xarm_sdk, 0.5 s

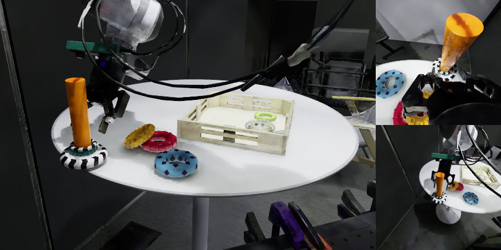R 568 372 74, -50 44 -75, 66 75 -1, 74. Camera -159 380 366, 88 -30 -38, -32 -95 1
arm.set_servo_cartesian([567.9, 371.8, 73.9, -179.6, -41.5, 138.2])
arm.set_gripper_position(717)

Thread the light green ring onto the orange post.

arm.set_servo_cartesian([601.1, 236.0, 102.6, -187.5, -21.9, 176.5])
arm.set_gripper_position(773)
